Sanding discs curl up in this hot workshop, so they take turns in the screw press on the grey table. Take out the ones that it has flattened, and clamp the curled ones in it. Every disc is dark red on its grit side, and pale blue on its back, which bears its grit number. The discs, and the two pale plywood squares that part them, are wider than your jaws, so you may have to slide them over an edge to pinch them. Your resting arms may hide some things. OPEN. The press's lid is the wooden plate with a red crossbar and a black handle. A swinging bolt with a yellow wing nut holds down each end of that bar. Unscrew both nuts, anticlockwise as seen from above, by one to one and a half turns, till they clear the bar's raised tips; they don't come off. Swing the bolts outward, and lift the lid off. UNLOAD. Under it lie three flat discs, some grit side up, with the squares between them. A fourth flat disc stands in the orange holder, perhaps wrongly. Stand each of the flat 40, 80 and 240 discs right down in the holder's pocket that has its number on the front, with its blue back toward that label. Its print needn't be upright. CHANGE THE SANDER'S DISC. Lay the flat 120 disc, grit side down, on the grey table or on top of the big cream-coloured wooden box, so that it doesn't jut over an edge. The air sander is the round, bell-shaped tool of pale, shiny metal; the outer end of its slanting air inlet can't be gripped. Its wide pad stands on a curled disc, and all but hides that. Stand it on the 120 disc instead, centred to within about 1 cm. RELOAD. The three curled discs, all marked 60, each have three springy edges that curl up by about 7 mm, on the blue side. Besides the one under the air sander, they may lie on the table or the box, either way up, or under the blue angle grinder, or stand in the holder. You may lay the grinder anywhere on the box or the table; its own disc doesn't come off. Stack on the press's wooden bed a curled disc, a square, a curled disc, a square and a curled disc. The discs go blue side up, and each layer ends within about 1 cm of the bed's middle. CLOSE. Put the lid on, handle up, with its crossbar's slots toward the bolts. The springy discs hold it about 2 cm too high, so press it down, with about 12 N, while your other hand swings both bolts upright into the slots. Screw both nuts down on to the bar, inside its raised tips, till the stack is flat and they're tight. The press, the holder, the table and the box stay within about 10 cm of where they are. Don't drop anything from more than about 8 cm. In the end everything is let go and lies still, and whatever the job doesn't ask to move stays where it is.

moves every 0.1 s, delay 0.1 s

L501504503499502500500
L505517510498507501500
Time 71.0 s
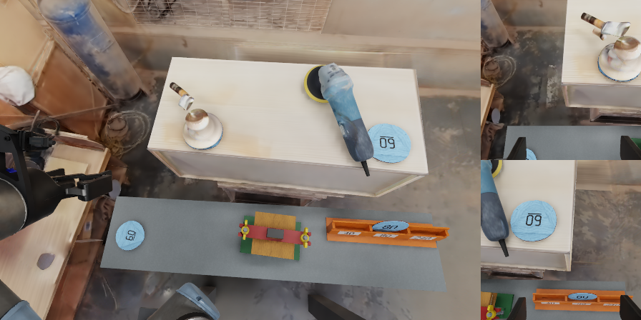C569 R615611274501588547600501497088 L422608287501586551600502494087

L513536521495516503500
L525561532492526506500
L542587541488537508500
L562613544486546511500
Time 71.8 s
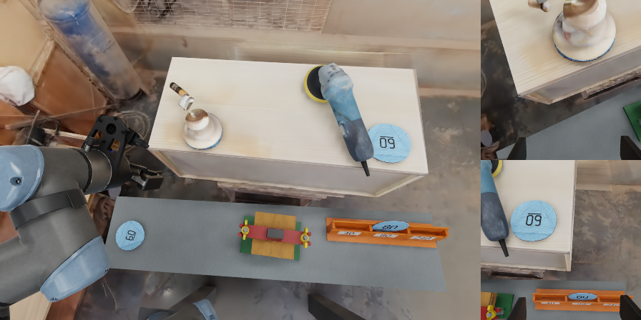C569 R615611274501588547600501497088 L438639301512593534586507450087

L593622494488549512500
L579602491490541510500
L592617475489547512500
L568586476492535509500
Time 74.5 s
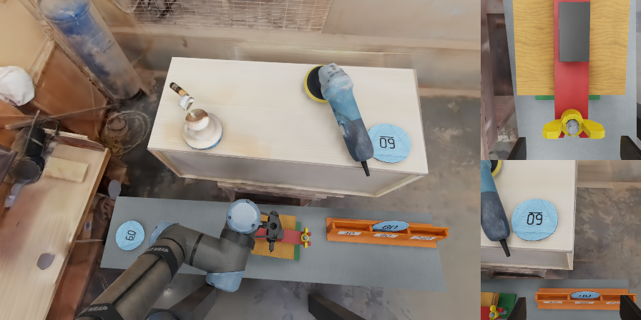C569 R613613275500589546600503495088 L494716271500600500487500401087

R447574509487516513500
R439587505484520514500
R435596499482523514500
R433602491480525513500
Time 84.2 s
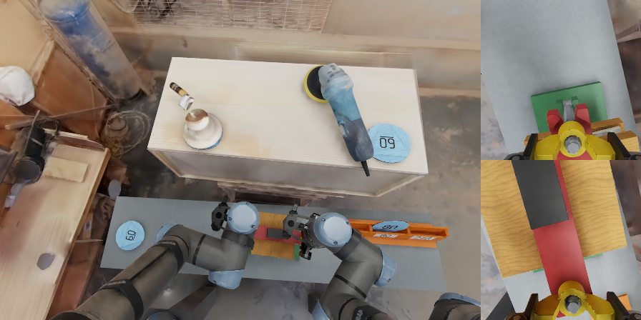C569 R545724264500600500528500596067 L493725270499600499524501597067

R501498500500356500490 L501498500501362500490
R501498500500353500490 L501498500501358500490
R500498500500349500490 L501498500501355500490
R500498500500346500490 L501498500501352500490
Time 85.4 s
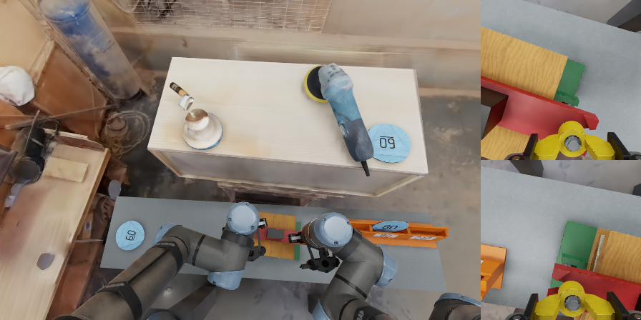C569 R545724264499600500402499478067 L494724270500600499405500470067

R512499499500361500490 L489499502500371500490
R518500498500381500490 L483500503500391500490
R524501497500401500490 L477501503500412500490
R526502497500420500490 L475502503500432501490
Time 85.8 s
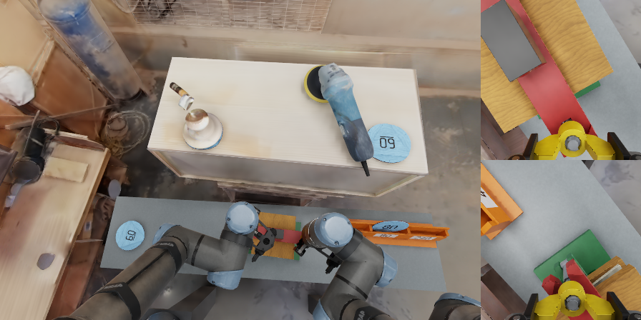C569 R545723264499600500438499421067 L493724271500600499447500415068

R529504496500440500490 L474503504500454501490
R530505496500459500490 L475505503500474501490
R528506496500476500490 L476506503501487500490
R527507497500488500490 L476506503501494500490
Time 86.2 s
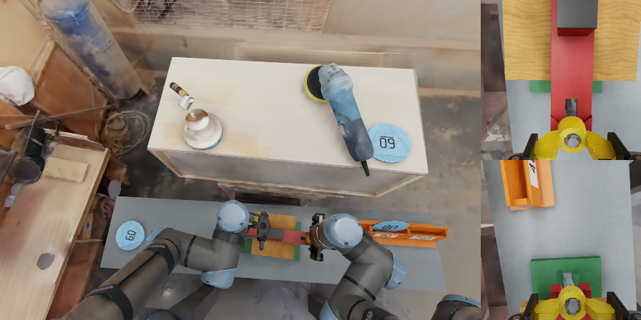C569 R551724263500600499487499401068 L487725271500600499490499400068

R522506497500494500490 L480506503501497500490
R521507497500497500490 L480507503
R520508497 L480508503
R521509497 L480509503
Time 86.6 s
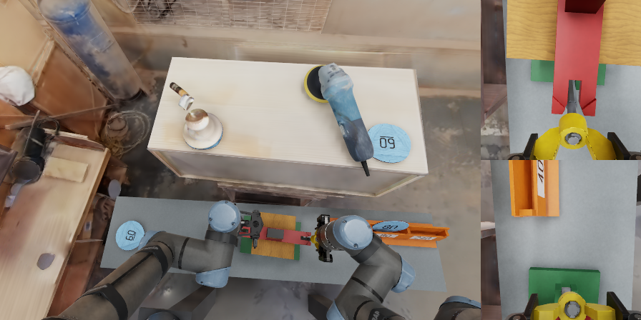C569 R557726262500600499493499400067 L482726272500600500494500400068

R521510497 L480509503
R516508498 L485507502
R513507498 L488506502
R510505499 L491505501
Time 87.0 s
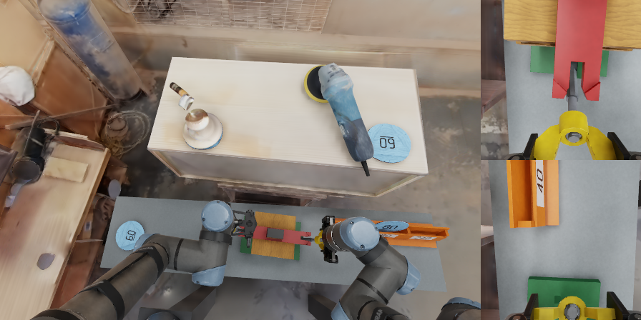C569 R561728262500600499494499400067 L477729273500600500494500400068

R507504499 L494503501
R505502499 L496502501
R503501500 L497501500
R502500500
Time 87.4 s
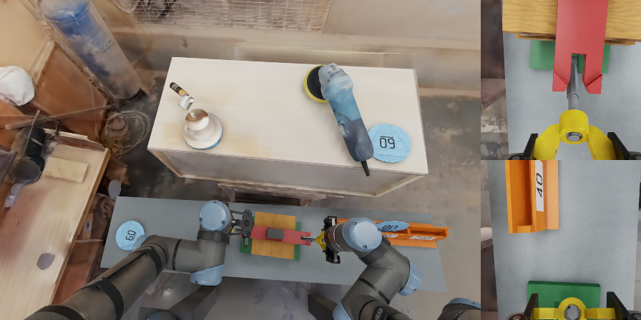C569 R563729262500600499494499400067 L476730273500600500494500400068

R502500500500499500520 L499500500500500500520
R502500500500499500520 L499499500500500500520
R502494500500499500520 L499493500500500500520
R502488500500499500520 L500487500500500500520
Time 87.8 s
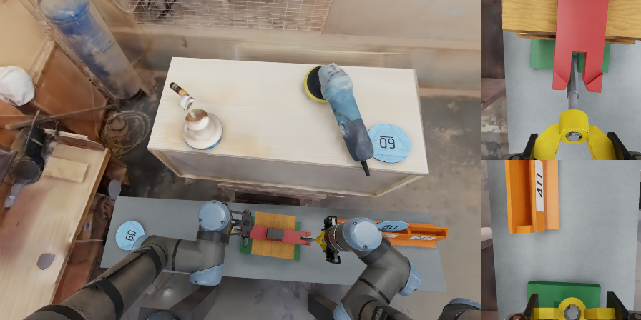C569 R563729262499600499494499400067 L475730273500600500494500400068

R502482500500499500520 L500481500500500500520
R501477500500499500505 L500478500500500500505
R500477501 L501478501
R500476501 L501477501
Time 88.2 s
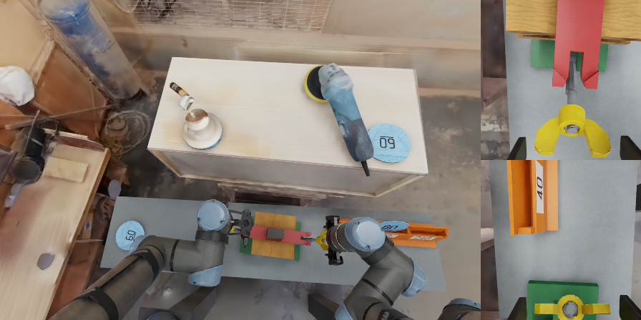C569 R564726261500600499494499400087 L475726273500600500494500400087

R499476501 L501477501
R499482501 L501482501
R499487501 L501487501
R500492501 L501492501
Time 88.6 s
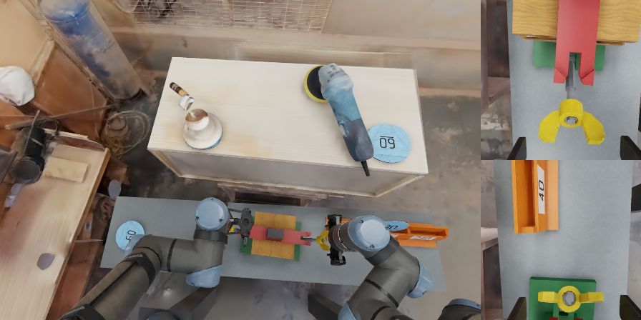C569 R564720261500600499494499400087 L475721273500600500494500400087

R500495501 L501496500
R500497501 L501498500
R500498501
hold
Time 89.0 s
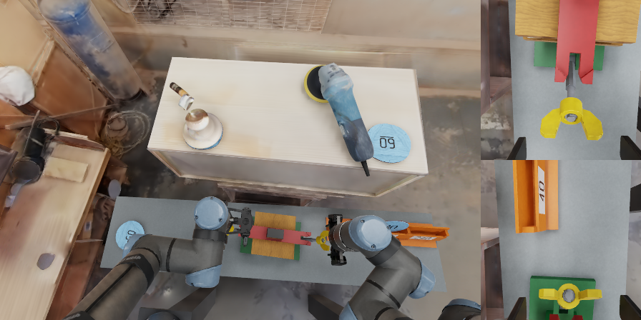C569 R564719261500600499494499400087 L475719273500600500494500400087

hold
hold
hold
hold
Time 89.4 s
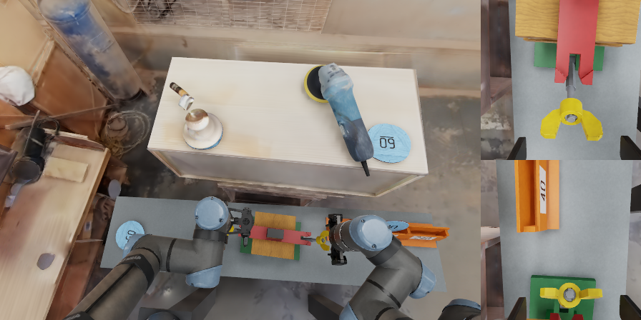C569 R564719262500600499495499400087 L475719273500600500494500400087

hold
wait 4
R499501499500501499500
R496502498501502497500
R492503496502503493500
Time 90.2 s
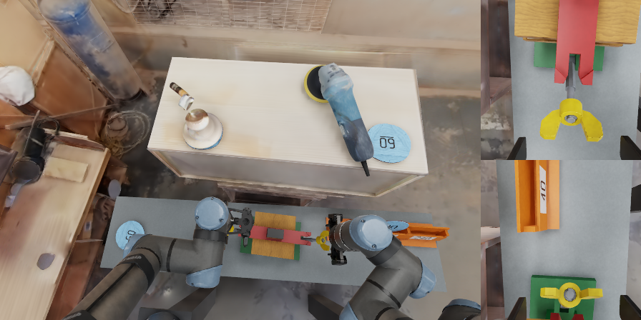C569 R563719262500600499494499400087 L475720273500600500494500400087

R487504493503505489500
R482505492505506485500
R478504490507508483500
R473503489511509481500
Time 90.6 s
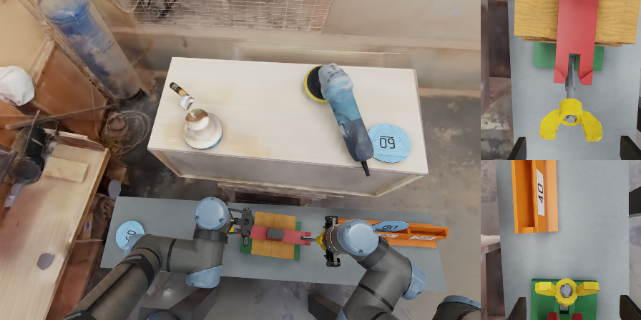C569 R561720260508600502491502400087 L475720273500600500494500400087

R469500489515509480500
R465497489519508481500
R462494489523507482500
R459491489525505485500
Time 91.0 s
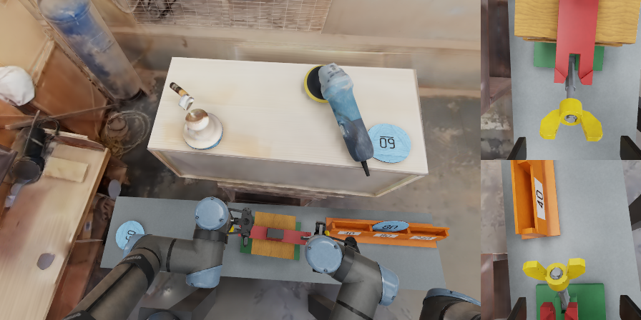C569 R554720258524596511485515402087 L475720273500600500494500400087

R458488489527504488500
R458487489526502491500
R461486489524501494500
R466488490521500497500
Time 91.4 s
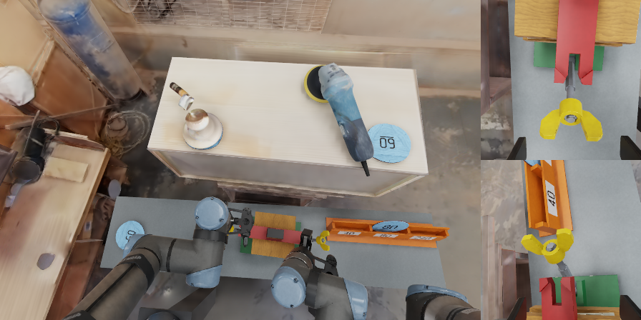C569 R544718255536589530484537409087 L475720273500600500494500400087

R474490492516500499500
R483493495510499500500
R490496497506499500500
R495498499
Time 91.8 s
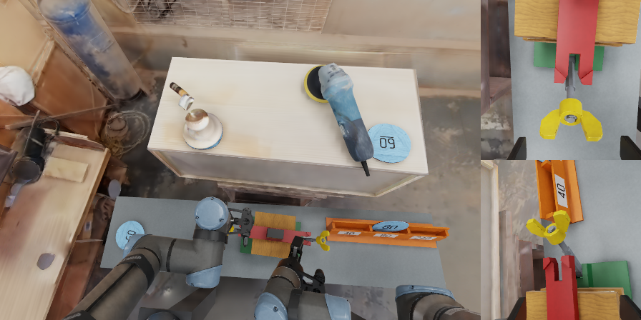C569 R537715253537583542484550415087 L475720273500600500494500400087

R498499499
hold
hold
R500501500501500499500
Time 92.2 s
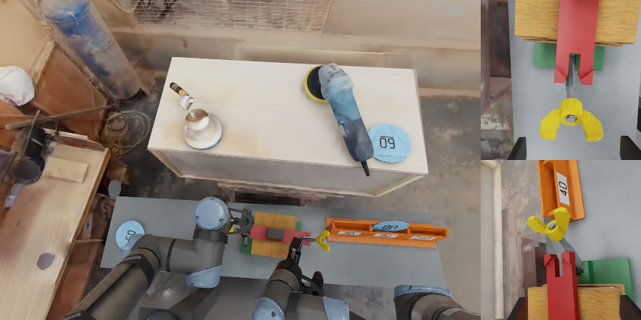C569 R536715253537582544485552416087 L475720273500600500494500400087

R499505499504500498500
R497511497508500495500
R494518496514499494500
R490523494520498492500
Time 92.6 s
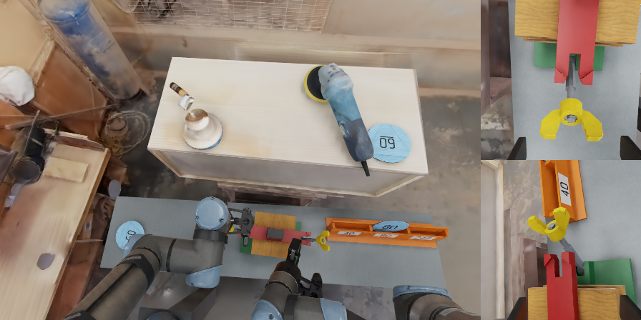C569 R536716253538580546486555418087 L475720273500600500494500400087

R486527493527495492500
R482529491532492493500
R477530489536488496500
R473529488538483499500
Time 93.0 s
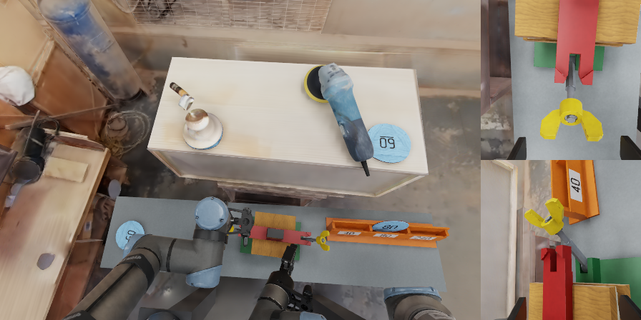C569 R533722251542566563493571430087 L475720273500600500494500400087

R469527486538479502500
R466525483537476505500
R464523481534473508500
R465521480530473509500
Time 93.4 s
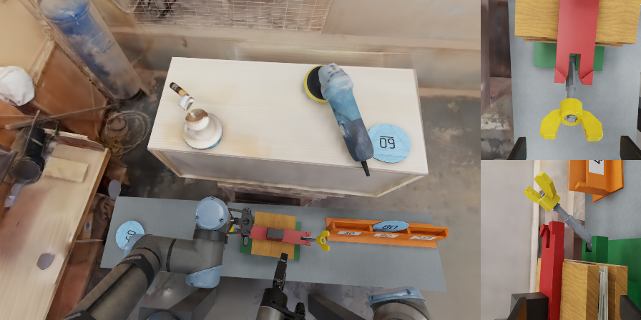C569 R526729248530542586501590456087 L475720273500600500494500400087

R468518480525474510500
R473515482519477509500
R479511486513482507500
R487507491508488504500
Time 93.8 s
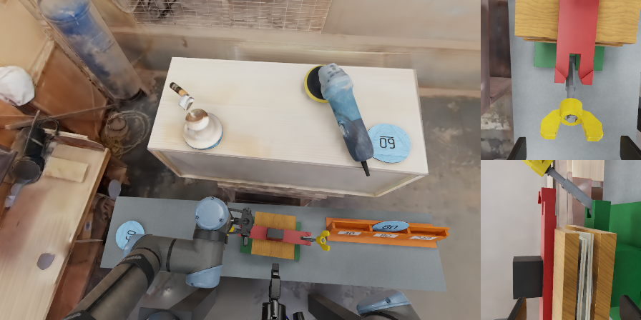C569 R519733243508523597501597477087 L475720273500600500494500400087

R492504495504493502500
R497502498502497501500
hold
hold
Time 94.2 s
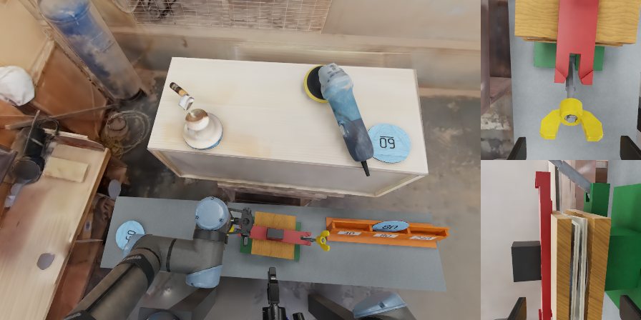C569 R516735241499518598500598482087 L475720273500600500494500400087

hold
L508499501
L532498503500502500500
L565496503500503500500
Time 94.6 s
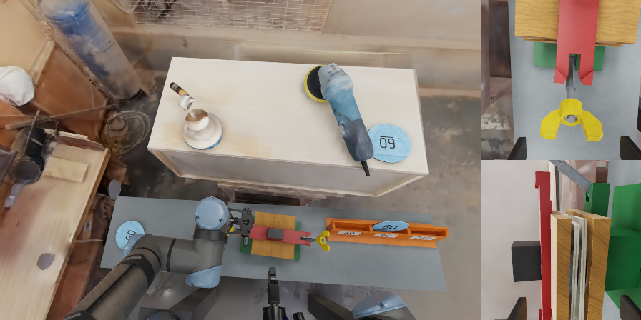C569 R516735241499518598500598482087 L476720273500600500494500400087

L599495498500505500500
L623494488500506500500
L602496487500505500500
L600496478500505500500
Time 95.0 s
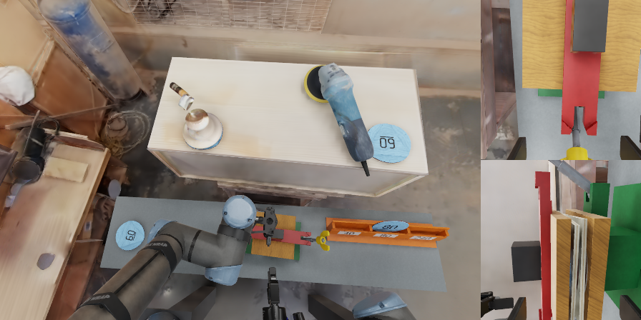C569 R516735241499518598500598482087 L495718273500600500491500400087

L580498478500503500500
L557498482
L536499487
L520500493
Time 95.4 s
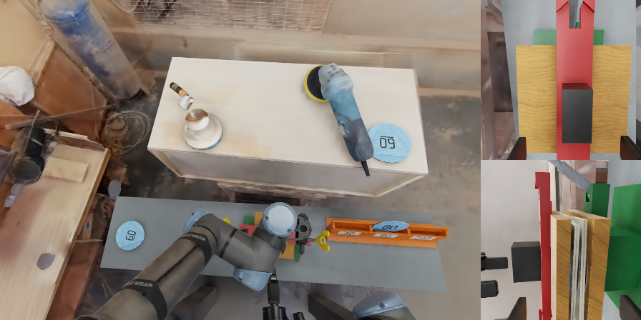C569 R516735241499518598500598482087 L516718269500600500488500401087

L510500496
L505500498
L502500499
hold
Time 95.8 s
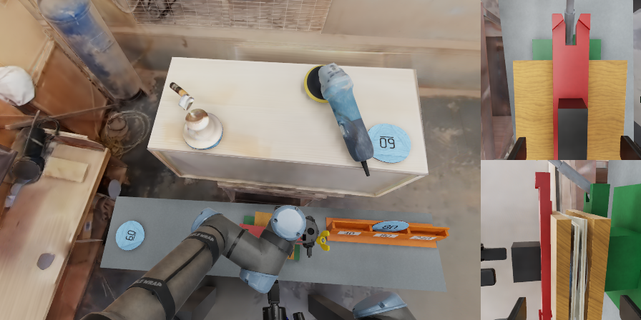C569 R516735241499518598500598482087 L519718267500600500488500401087

hold
hold
hold
R499500500500500500460 L500506500500500500467
R499500500500500500460 L500511500500500500467
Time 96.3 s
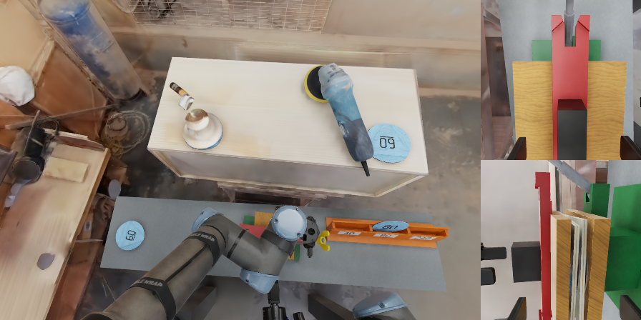C569 R516735241499518598500598482087 L519718267500600500488500401087

R499500500500500500460 L500516500500500500467
L500518500
R500500500500500500462 L499519500500500500477
R501500500500500500478 L499518500500500500492
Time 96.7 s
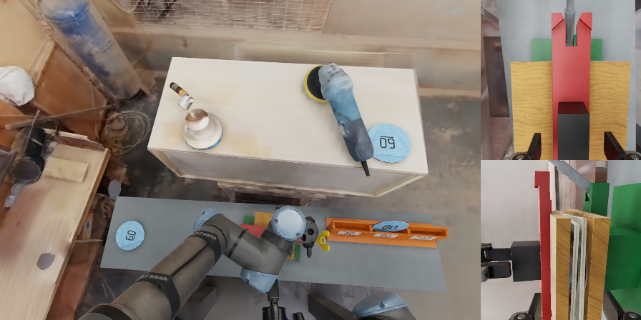C569 R516735241499518598500598482055 L519721267500600500488500401058

R501500500500500500492 L499514499
R501500500500500500479 L500512499
R501499500500500500483 L500511499
R501499500500500500486 L500509500
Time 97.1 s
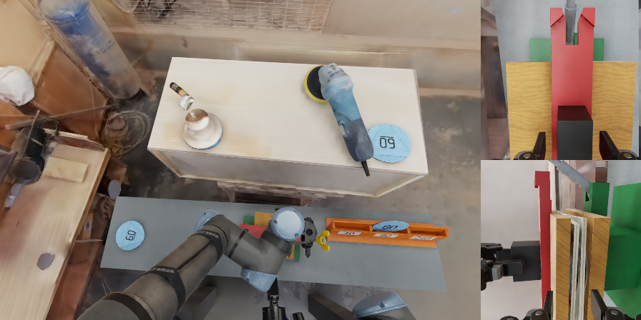C569 R516735241499518598500598482040 L519724267500600500488500401054

R500499500500500500486 L500506500
R500500500500500500494 L500504500
L500502499500500500460
L499501499500500500460
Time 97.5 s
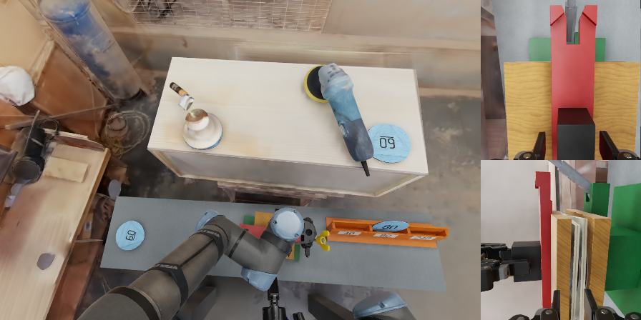C569 R516735241499518598500598482026 L519726267500600500488500401054

L499500499500500500460
hold
L500500500500500500460
L500499500500500500468
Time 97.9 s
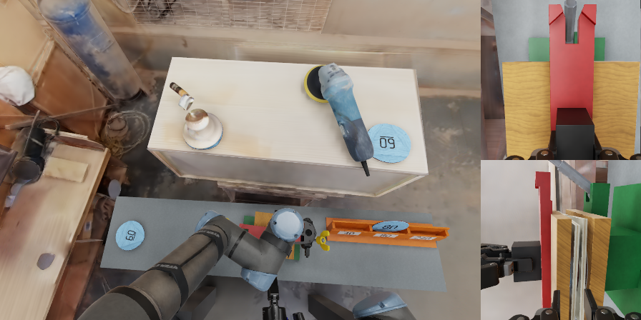C569 R516735241499518598500598482026 L519726267500600500488500401031

L500497500500500500468
L500495500500500500468
L500493500
L500491501
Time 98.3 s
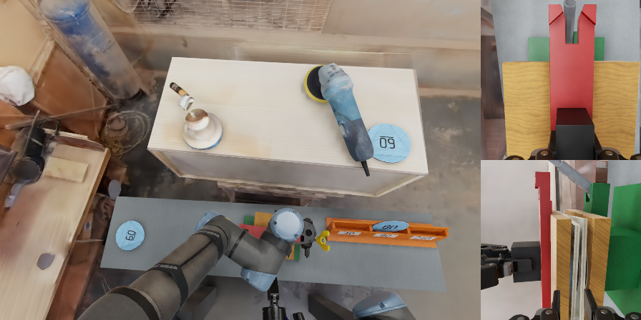C569 R516735241499518598500598482026 L519726267500600499488499401032

L501491501
L501491502
L501492502
L501492502
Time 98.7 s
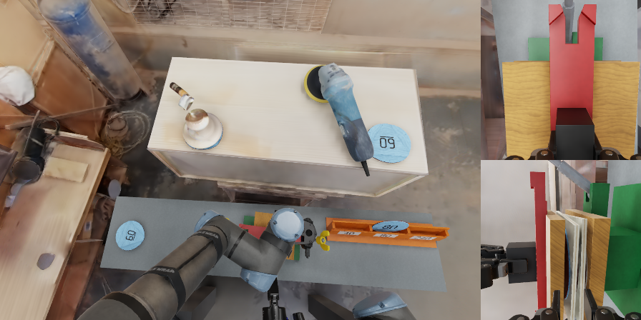C569 R516735241499518598500598482026 L519724267500600499488499401032

L501493502
L501493502
L501494502
L501494502
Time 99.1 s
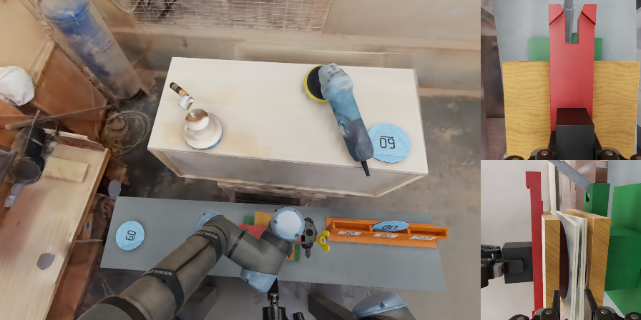C569 R516735241499518598500598482026 L519723267500600499488499401032

L501494501
L501494501
L501494501
L501494502
